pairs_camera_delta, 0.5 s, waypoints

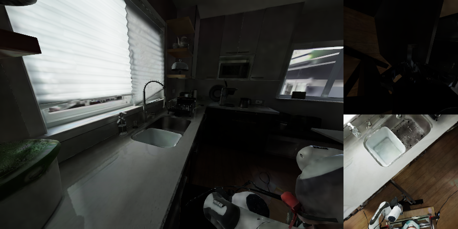R 327 518 622, 12 63 77, 19 -78 60, 15. Camera 433, 3 -96 -29

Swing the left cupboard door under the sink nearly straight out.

position x=-1 y=-1 z=-2 rotation rx=-1.6 ry=+0.2 rz=+1.0 grip=+16
